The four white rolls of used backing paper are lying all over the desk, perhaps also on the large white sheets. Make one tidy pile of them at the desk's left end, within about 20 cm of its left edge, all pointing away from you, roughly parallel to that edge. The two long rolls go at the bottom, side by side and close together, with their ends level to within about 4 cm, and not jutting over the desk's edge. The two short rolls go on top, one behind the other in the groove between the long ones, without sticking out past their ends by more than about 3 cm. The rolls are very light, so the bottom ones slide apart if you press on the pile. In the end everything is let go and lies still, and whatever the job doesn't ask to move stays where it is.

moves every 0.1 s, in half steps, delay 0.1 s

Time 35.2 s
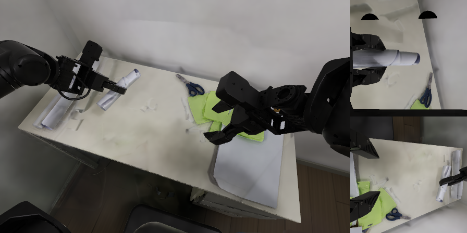C561 R524617306457586529536487592079e611564237 L438645360531585542584495446036e376573266

L369494488498484495500
L368492490499484493500
L367492492500482494500
L368494490500482494500
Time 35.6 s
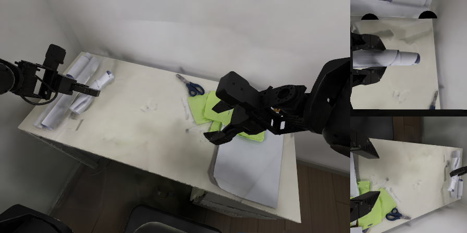C561 R524617306457586529536487592079e611564237 L410646357529585543589492456036e370584254

L369494488499484493500
L369496488498484495500
L373504488498484495500
L382510487498484495500
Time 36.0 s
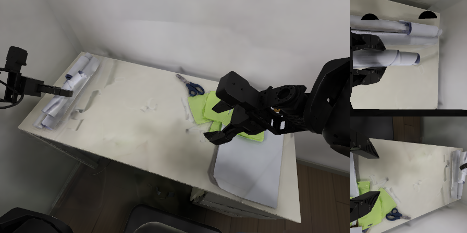C561 R524617306457586529536487592079e611564237 L384645355527585546593489466036e368591247

L399520489499488497500
L413528491499492497500
L437538490
L454544492
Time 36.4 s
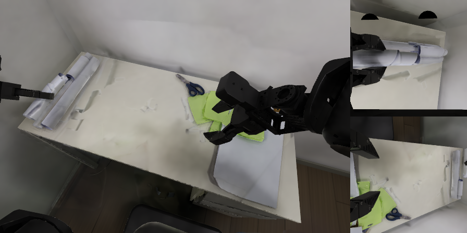C561 R524617306457586529536487592079e611564237 L365648353526584547595486473036e367591245

L479530494
L491514496
hold
hold
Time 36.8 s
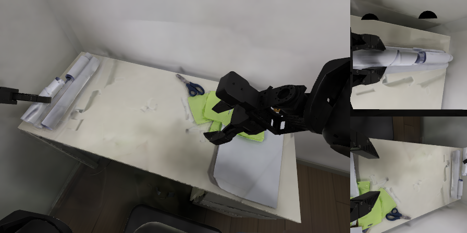C561 R524617306457586529536487592079e611564237 L360653352526585547595486473036e368592245

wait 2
L503512503
L503522508
L501528507
L501528507
L500526504
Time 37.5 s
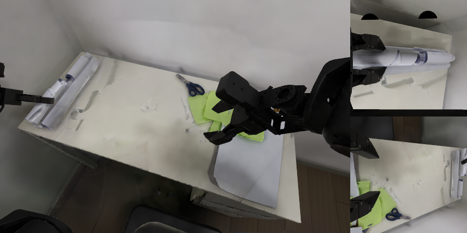C561 R524617306457586529536487592079e611564237 L361657354526584547595486473036e368592247

L499524502
L498514499500500500515
L498504499500500500515
L499498502500500500513
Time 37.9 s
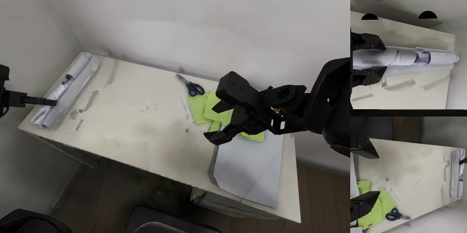C561 R524617306457586529536487592079e611564237 L361661354526585547595486473042e368592247

L499498502500500500505
hold
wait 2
L497484492
L492468484
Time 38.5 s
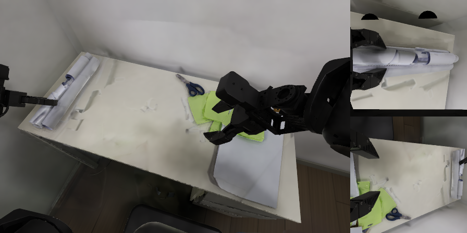C561 R524617306457586529536487592079e611564237 L361660354526585547595486473050e368592247

L489442474
L487426467
L495406459502500501529
L504394454502500501529
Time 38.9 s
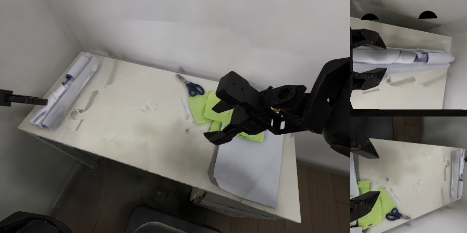C561 R524617306457586529536487592079e611564237 L358649347526585546595485474053e367593242

L520400456504500501523
L527414459504500501509
L532432463
L531444472
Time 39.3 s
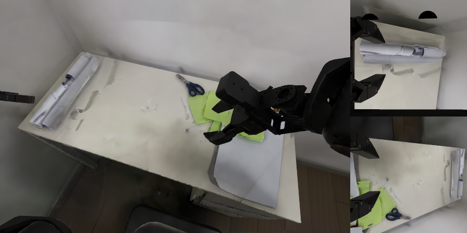C561 R524617306457586529536487592079e611564237 L362631338525585547595486474079e366593236

L519470484
L506490496
hold
hold
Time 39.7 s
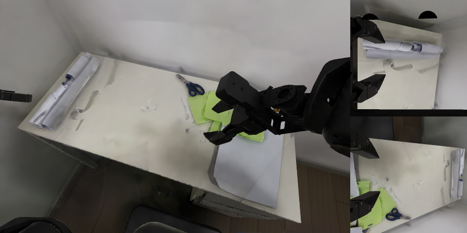C561 R524617306457586529536487592079e611564237 L365626336525584547595486473079e365592235

hold
hold
hold
hold
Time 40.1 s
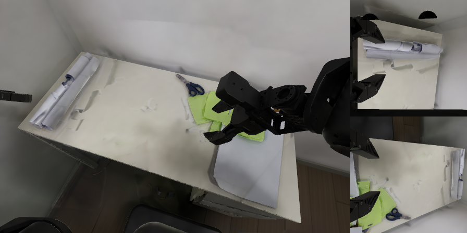C561 R524617306457586529536487592079e611564237 L365626336525584547595486473079e365592235

hold
hold
hold
hold
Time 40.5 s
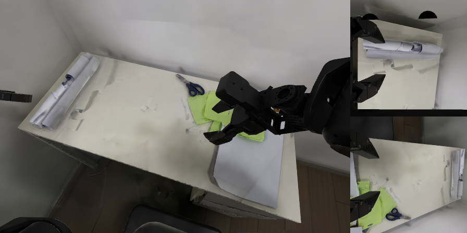C561 R524617306457586529536487592079e611564237 L365626336525584547595486473079e365592235

hold
hold
hold
hold
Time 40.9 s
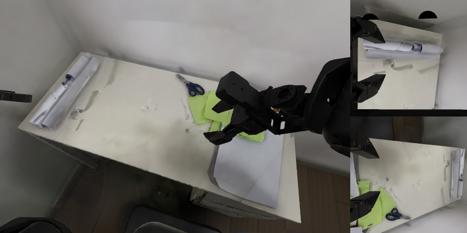C561 R524617306457586529536487592079e611564237 L365626336525584547595486473079e365592235

done
